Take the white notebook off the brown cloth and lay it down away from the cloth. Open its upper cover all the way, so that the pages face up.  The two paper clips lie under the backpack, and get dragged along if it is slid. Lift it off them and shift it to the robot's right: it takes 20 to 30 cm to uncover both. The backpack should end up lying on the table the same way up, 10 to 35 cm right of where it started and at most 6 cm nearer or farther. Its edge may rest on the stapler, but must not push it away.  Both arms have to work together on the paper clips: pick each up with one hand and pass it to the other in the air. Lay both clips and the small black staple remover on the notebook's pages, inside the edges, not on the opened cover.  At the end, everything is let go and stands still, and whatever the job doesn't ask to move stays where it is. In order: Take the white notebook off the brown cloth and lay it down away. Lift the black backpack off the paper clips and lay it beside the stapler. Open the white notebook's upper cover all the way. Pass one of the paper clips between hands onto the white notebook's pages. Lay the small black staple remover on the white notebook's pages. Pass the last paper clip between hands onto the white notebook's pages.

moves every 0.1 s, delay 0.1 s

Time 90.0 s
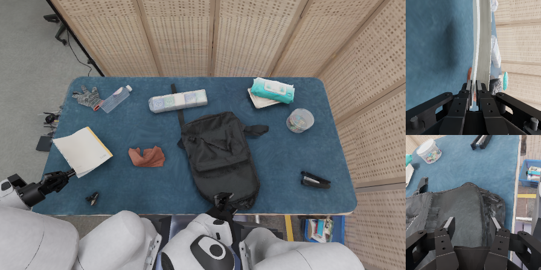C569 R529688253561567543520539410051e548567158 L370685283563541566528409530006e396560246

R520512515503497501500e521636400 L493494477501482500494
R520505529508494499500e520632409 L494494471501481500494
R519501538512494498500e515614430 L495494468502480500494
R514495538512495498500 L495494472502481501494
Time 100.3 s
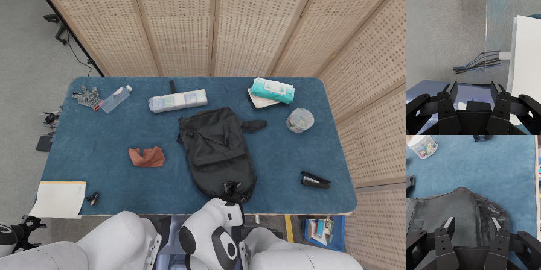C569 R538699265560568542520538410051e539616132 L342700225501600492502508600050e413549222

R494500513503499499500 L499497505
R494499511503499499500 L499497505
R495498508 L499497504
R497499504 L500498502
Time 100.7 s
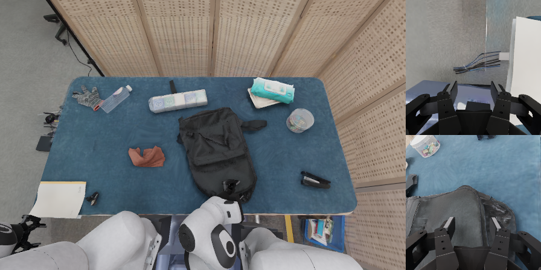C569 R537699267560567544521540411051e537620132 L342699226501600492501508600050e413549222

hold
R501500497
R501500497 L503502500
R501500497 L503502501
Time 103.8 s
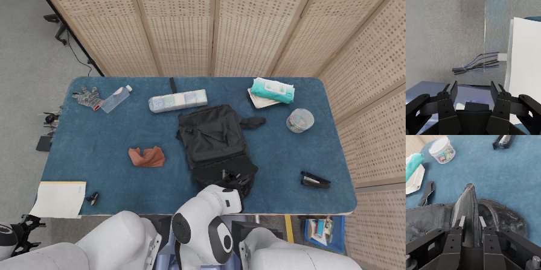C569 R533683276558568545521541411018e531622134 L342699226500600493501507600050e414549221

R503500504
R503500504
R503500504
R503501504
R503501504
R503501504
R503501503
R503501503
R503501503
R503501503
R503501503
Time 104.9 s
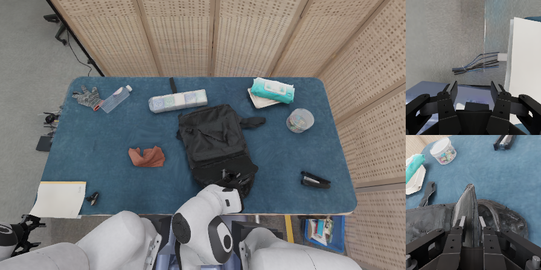C569 R534682276558568545521541411017e531622134 L342699226500600493501507600050e414549221

R502502502
R502502502
R502502501
R502502501
R502502501
R502502501
R502502501
R502502501
R502502501
R502502501
R500493510
R497484520
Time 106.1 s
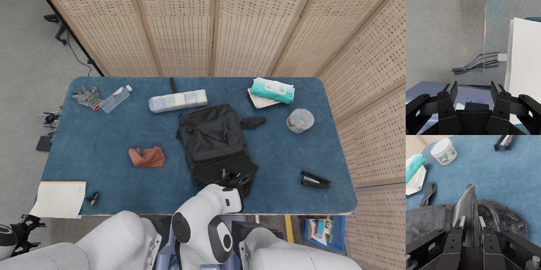C569 R534682276558567545522541411017e529622134 L342699226500600493501507600050e414549221

R495477529497502498490
R492474536494502498484e436486533
R491478536492502498486e433479539
R491483533490502498488
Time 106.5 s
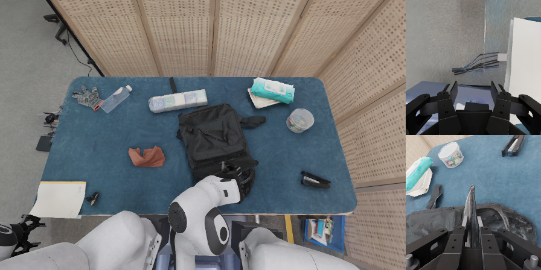C569 R533675284560567544523539411010e520622139 L342699226500600493501507600050e414549221

R494492523490502499491
R497498513490502499493
R498503502493502500494
R497503496496501501494
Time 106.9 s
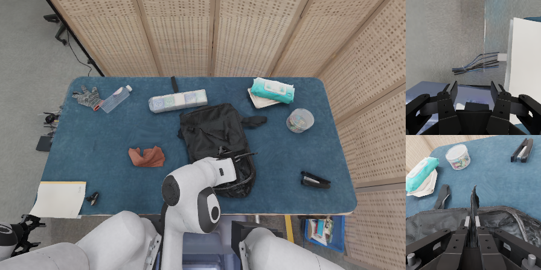C569 R531670293562568539523532408006e505619149 L342699226500600493501507600050e414549221

R497504494497501502494
R497504493498501502494e503482500
R497504493498501502494
R497504493498501502494
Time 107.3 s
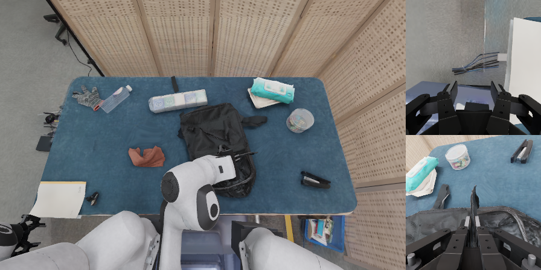C569 R531670293563568538523530408006e504618150 L342699226500600493501507600050e414549221

R497504493498501502494
R497504494
R497504495
R497504496
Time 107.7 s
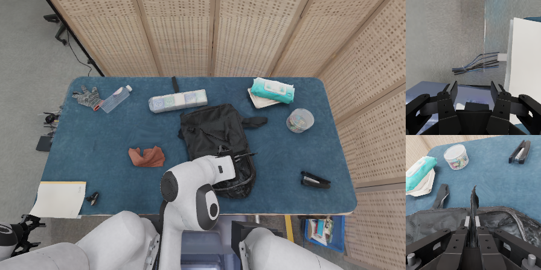C569 R531670293563568537523529407006e504615151 L342699226500600493501507600050e414549221

R498504497
R498504498
R499504498
R499504498
R499504498
R499504498
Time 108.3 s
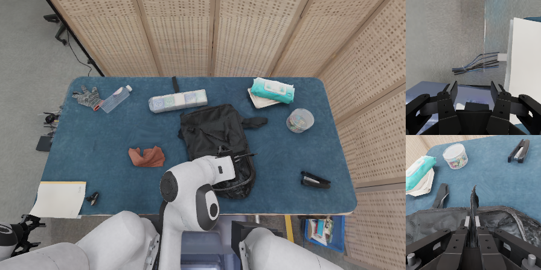C569 R531670292563569537522529407006e504614151 L342699226500600493501507600050e414549221

R499504498
R499504499
R499504499
R499504499
R499504499
R499504499e501485503
R499504499e503470506
R499504499e505457510
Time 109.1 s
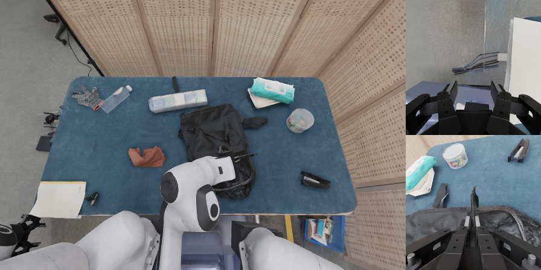C569 R531670292562569537522530407006e505611151 L342699226500600493501507600050e414549221

R499504499e507448513
R499504500e509445516
R499504500e510445518
R499504500e512448520
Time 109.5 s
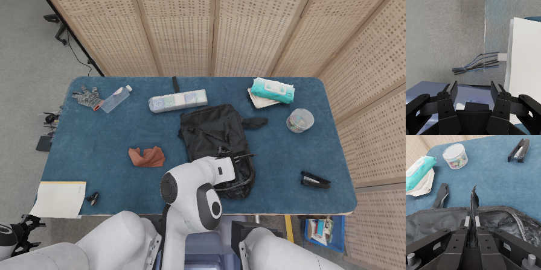C569 R531670292563569537522530407006e507599154 L342699226500600493501507600050e414549221

R499504500e514450521
R499504499e515452522
R499504499e517454523
R500504499e518455524
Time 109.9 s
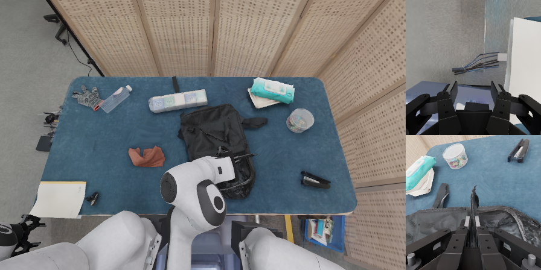C569 R531670292563569537522530407006e511585159 L342699226500600493501507600050e414549221

R500504500e520457526
R500504500e521458527
R500504500e522460529
R500504500e523462530
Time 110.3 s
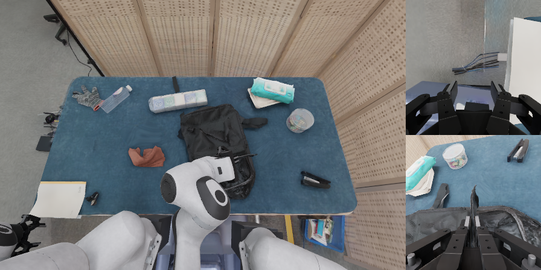C569 R531670292563569537522530407006e517574165 L342699226500600493501507600050e414549221

R500504500e525464530
R500504500e526466531
R500504500e527468532
R500504500e528470534
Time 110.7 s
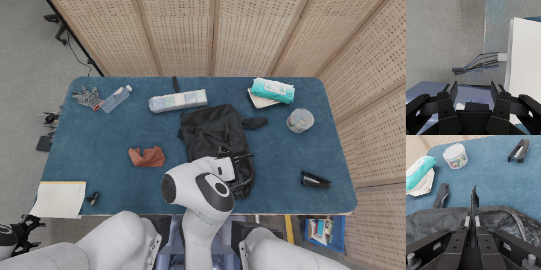C569 R531670292563569537522530407006e524564173 L342699226500600493501507600050e414549221

R500503500e528471535
R500503501e529473537
R499503501e530475539
R499503502e530477541
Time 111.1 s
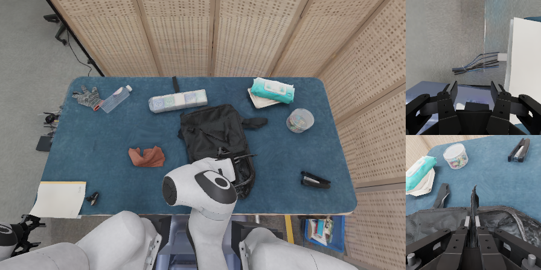C569 R531671291562569538523531408006e533556181 L342699226500600493501507600050e414549221

R499503502e531479543
R499503503e532481544
R499503503e532484544
R499502503e532486545
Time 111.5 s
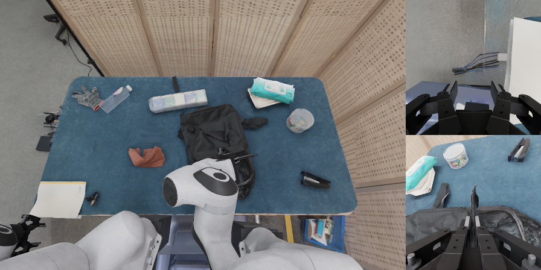C569 R531671291562569538523531408006e542550191 L342699226500600493501507600050e414549221

R499502503e532489545
R499502504
R499502504
R499502504
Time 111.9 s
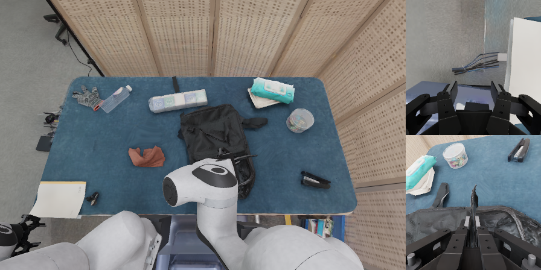C569 R531671291562569538523530407006e551547201 L342699226500600493501507600050e414549221

R499502504
R499502503
R499502503
R499502504
R499502504
R499502504
R499502504
R499502504
R499502504
R499502504
R496489516492501500494
R492476529485501498494
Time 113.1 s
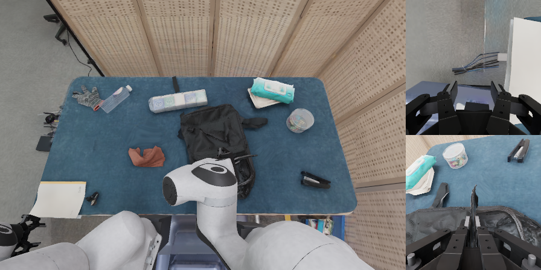C569 R531671291562569537523529407006e552547203 L342699226500600493501507600050e414549221

R490463541479502496494
R487451550476502496494
R485436555482502497494
R485425556488502499494
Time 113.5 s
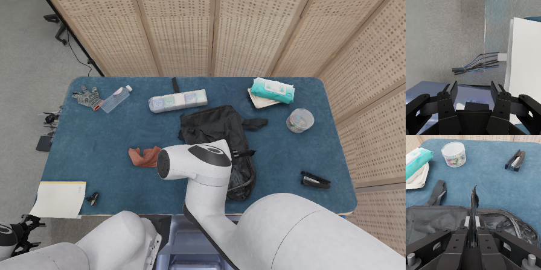C569 R529666297566572523525509403006e550547211 L342699226500600493501507600050e414549221

R486417557494502500494
R486412556498502502494
R485410558500501503494
R485411560501501504494
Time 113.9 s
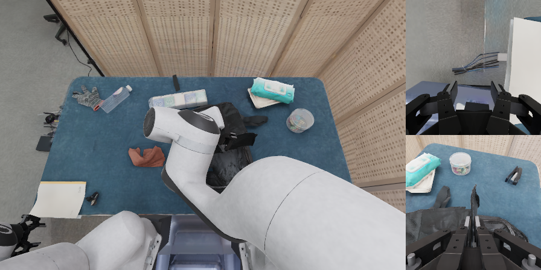C569 R526651310569571515524497403006e548547218 L342699226500600493501507600050e414549221

R486410558502501504494
R488409557502501504494
R492403548502501504494
R495396540503501503494
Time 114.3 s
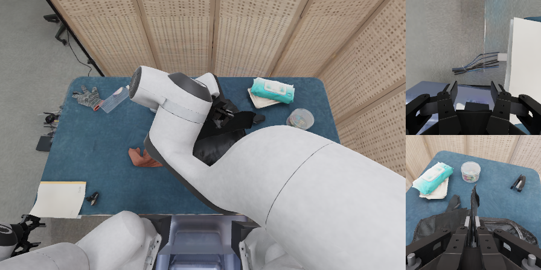C569 R521634325568572514524496403006e546548224 L342699226500600493501507600050e414549221

R502392524503501503494
R508389509504501502494
R524401491504501502494
R538413476504501503494
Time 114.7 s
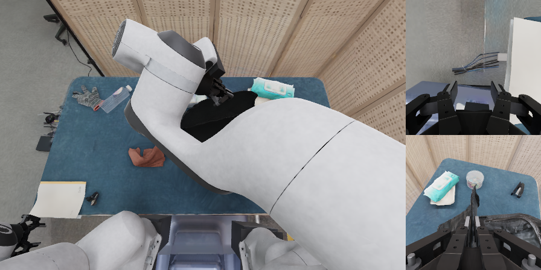C569 R520618330569572512522495403006e545549226 L342699226500600493501507600050e414549221

R554428461505501503494
R566437450505501504494
R575445443505501503494
R578451439505500503494
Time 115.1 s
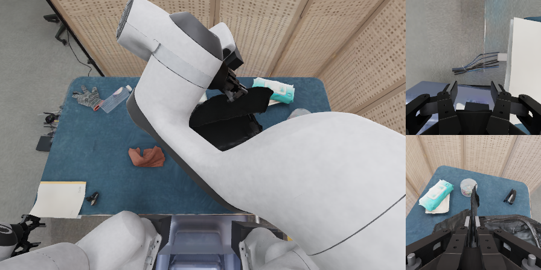C569 R533607323570571509519494402006e550547216 L342699226500600493501507600050e414549221

R579456441506500504494
R578460445507499505494
R579463450507499505494
R580465454508499505494
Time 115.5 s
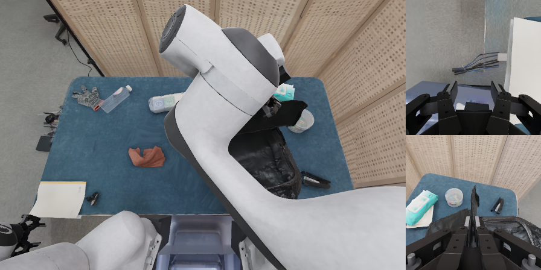C569 R550604311570571506516492402006e558547200 L342699226500600493501507600050e414549221

R581466458508499504494
R582466461509499502494
R576467465509498502494
R569467468509498501494
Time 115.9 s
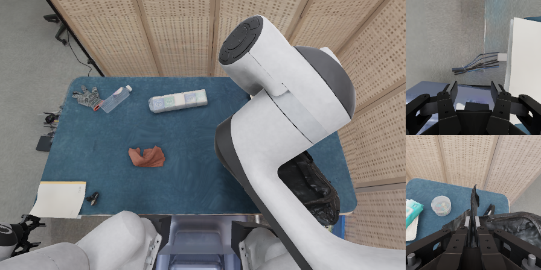C569 R571604301569573503513492401006e564551186 L342699226500600493501507600050e414549221

R554468473509497501494
R543468477509497501494
R528468483509497501494
R520468486509496501494
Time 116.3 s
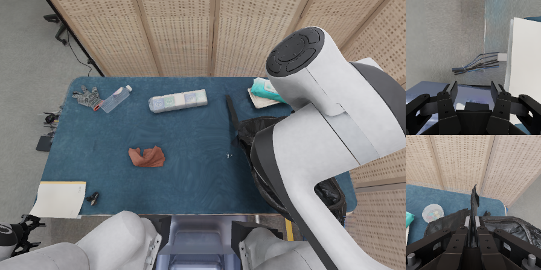C569 R584604295568573502512492401006e568554177 L342699226500600493501507600050e414549221

R515467489509496500494
R514467490508496500494
R514466490508497500494
R513466490509497500494
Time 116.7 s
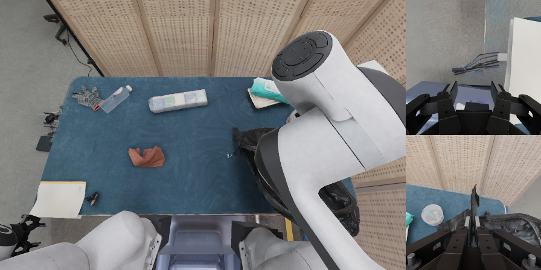C569 R585604295568573503513492401006e568555175 L342699226500600493501507600050e414549221

R512468490509497501494
R509472491508498501494
R505478491507499501494
R501485494505500501494
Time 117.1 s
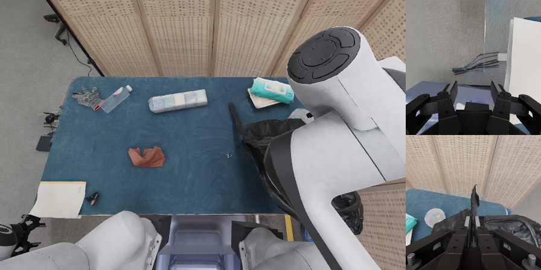C569 R588599293568573507515496401006e568557171 L342699226500600493501507600050e414549221

R499492497503500501494
R498498499
R498502501
R498503501
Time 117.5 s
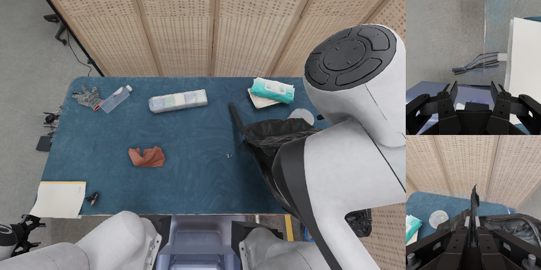C569 R589595292567573511515500401006e569560168 L342699226500600493501507600050e414549221

R498503502
R498501502
R499500502
R499500502
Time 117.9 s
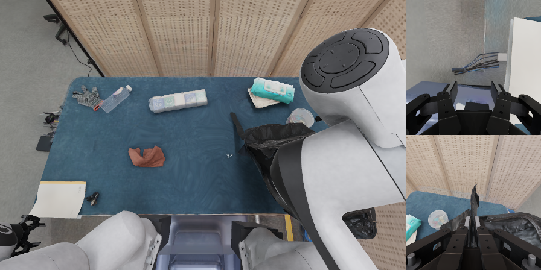C569 R589596291568573510516500401006e569560168 L342699226500600493501507600050e414549221

R499500502
R499500502
R499500502
R499500502
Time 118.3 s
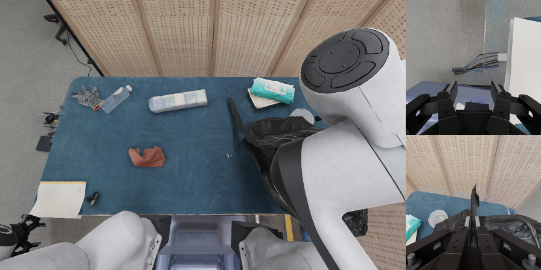C569 R589596292568573511516500401006e569560168 L342699226500600493501507600050e414549221

R499500502
R499500502
R499499502
R499499502
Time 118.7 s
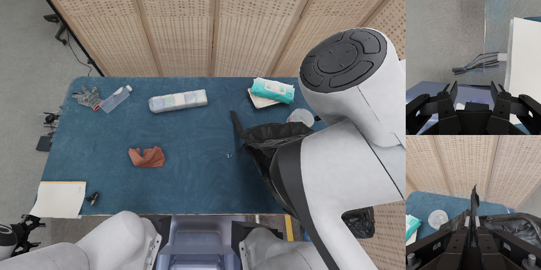C569 R589596292568573510515500401006e569559168 L342699226500600493501507600050e414549221

R499498501
R499498501
hold
hold
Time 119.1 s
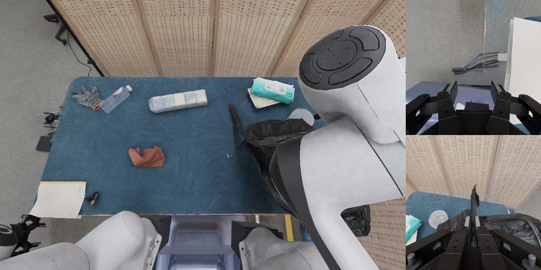C569 R588596292568573510515500401006e569559169 L342699226500600493501507600050e414549221

hold
hold
hold
hold
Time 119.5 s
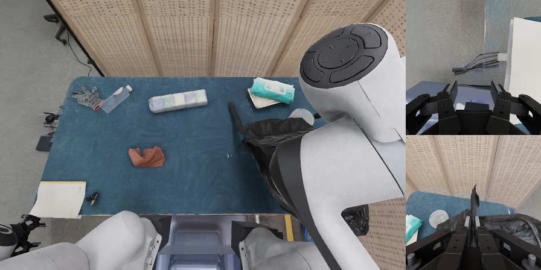C569 R588596292567573510515500401006e569559169 L342699226500600493501507600050e414549221

hold
hold
hold
hold
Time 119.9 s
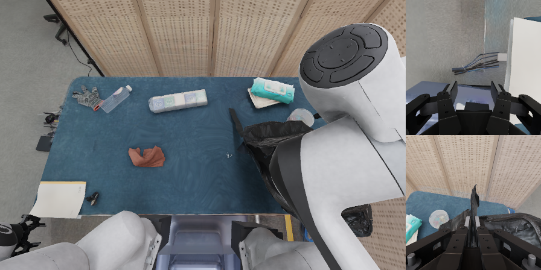C569 R588596292567573510515500401006e569559169 L342699226500600493501507600050e414549221

hold
hold
hold
hold
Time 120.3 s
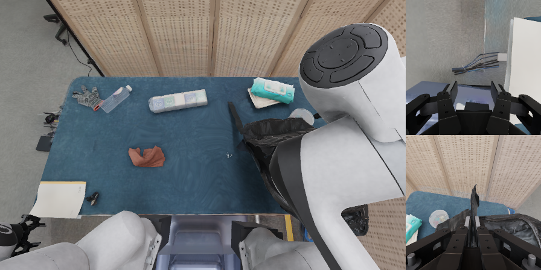C569 R588596292567573510515500401006e569559169 L342699226500600493501507600050e414549221

hold
hold
hold
hold
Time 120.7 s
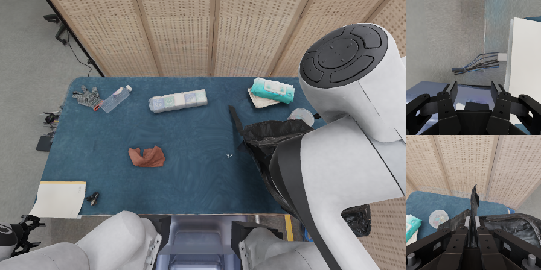C569 R588596292567573510515500401006e569559169 L342699226500600493501507600050e414549221

hold
hold
hold
hold
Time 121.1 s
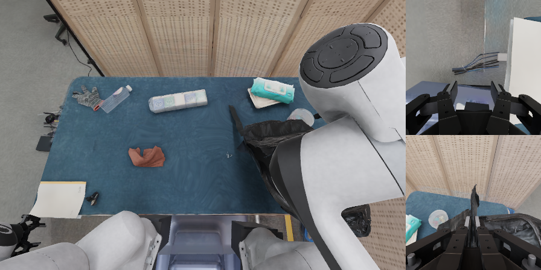C569 R588596292567573510515500401006e569559169 L342699226500600493501507600050e414549221

hold
hold
hold
R514508495500497500494
R528515490500494500494
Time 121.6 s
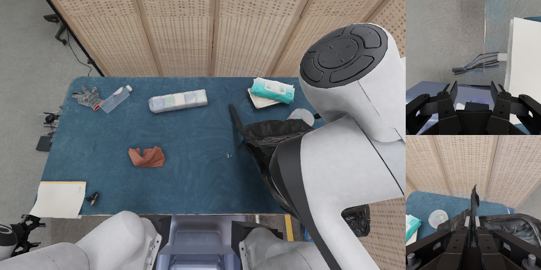C569 R588596292567573510515500401006e569559168 L342699226500600493501507600050e414549221

R541523485500491499494
R550526481502488499494
R541528480504487499494
R528527480505487499494
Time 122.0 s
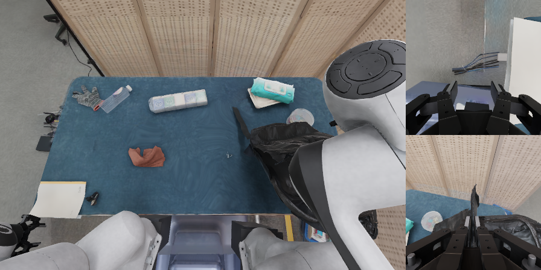C569 R601602289566575510519496402006e572563164 L342699226500600493501507600050e414549221

R500525486505489498494
R478523492505491498494
R464525499504493498494
R457527504503495499494
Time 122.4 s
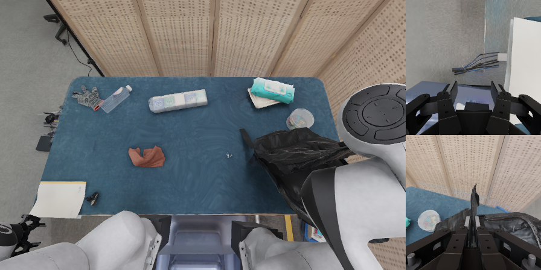C569 R601606285566574515525497403006e574569157 L342699226500600493501507600050e414549221

R459529516503497501494
R465528526502498502494
R473527538
R477526545
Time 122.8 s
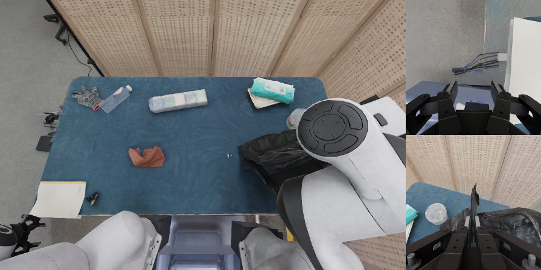C569 R591611289566573519529500404006e574567159 L342699226500600493501507600050e414549221

R480523549
R481520551
R483517548
R485516545
